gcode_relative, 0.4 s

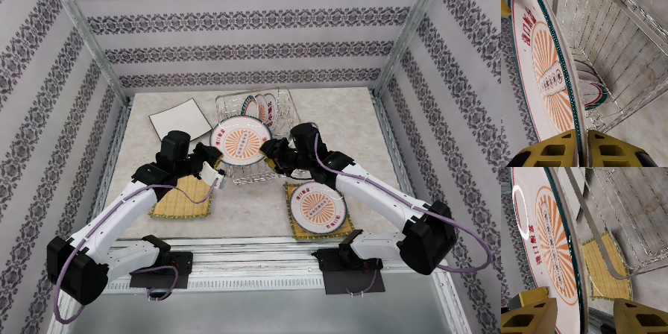R 267 -38 228, 47 70 -54, -30 -45 -84, 35. L 269 101 226, 56 -62 -54, -36 40 -84, 4. Camera -196 -2 939, 51 1 -86, -2 -100 -2

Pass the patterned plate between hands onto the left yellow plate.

T1 G91 G1 X-0.4 Y0.3 Z-0.5 A-0.1 B-0.1 C0.2 S35.4
T2 G91 G1 X0.0 Y0.0 Z0.0 A0.0 B0.0 C0.0 S0.0
